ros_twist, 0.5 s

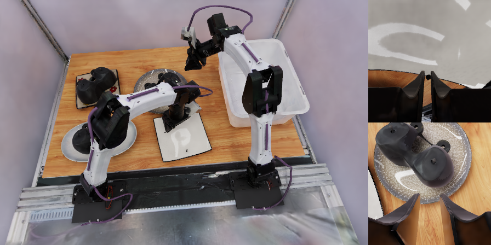R 467 -77 184, 15 83 -54, 98 -19 -2, 30. L 232 21 54, 0 7 -100, -85 -52 -3, 6. Camera -166 -18 847, 47 -3 -88, -8 -100 -1

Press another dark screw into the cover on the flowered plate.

right_twist: {linear: {x: 0.000, y: 0.000, z: 0.000}, angular: {x: 0.00, y: 0.00, z: 0.00}}
right_gripper: {position: 0.030}
left_twist: {linear: {x: 0.045, y: 0.121, z: 0.028}, angular: {x: -0.31, y: -0.28, z: 0.24}}
left_gripper: {position: 0.000}
